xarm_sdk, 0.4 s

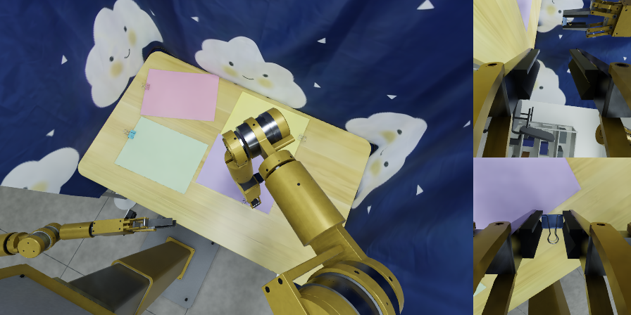R 407 -255 131, -8 -17 -98, -53 -82 19, 22. L 227 -58 96, 50 -86 0, 13 8 99, 32. Camera 333 -240 893, 22 10 -97, 43 -90 1
right.set_servo_cartesian([407.4, -254.6, 131.1, 169.0, -1.6, -32.7])
right.set_gripper_position(203)
left.set_servo_cartesian([227.0, -58.5, 96.5, 89.8, 8.8, 30.2])
left.set_gripper_position(301)

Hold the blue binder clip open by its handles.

right.set_servo_cartesian([397.3, -247.6, 127.1, 168.1, -1.5, -33.0])
right.set_gripper_position(158)
left.set_servo_cartesian([225.3, -58.1, 94.6, 89.8, 8.4, 30.1])
left.set_gripper_position(315)
